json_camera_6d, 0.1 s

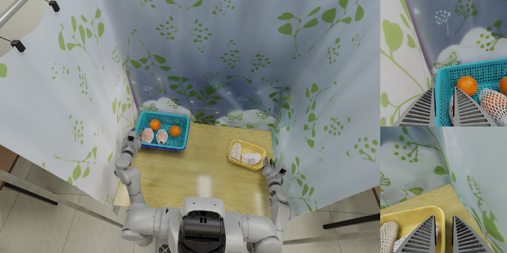R 501 211 1321, 17 -46 87, 89 45 6, 31. L -329 23 1295, 1 -52 85, 97 22 12, 34. Camera 1333, 2 -52 -85
{"right": {"position": [0.501, 0.211, 1.321], "rotation": [0.415, -0.769, -0.486, 0.893, 0.447, 0.057], "gripper": 0.031}, "left": {"position": [-0.329, 0.023, 1.295], "rotation": [0.251, -0.823, -0.510, 0.968, 0.221, 0.120], "gripper": 0.034}}

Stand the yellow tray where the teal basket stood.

{"right": {"position": [0.496, 0.219, 1.270], "rotation": [0.380, -0.768, -0.516, 0.900, 0.436, 0.014], "gripper": 0.032}, "left": {"position": [-0.329, 0.023, 1.295], "rotation": [0.250, -0.823, -0.511, 0.968, 0.220, 0.119], "gripper": 0.035}}
